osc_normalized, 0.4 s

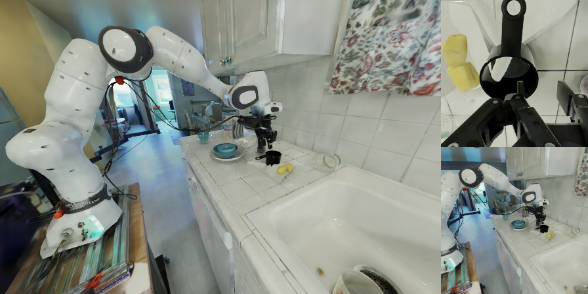R 744 -157 305, 23 -7 -97, 13 99 -4, 40. Camera 214 -600 585, 46 80 -38, 85 -52 -7

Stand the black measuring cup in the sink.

[0.011, -0.011, -0.157, 0.003, 0.004, -0.003, 0.27]
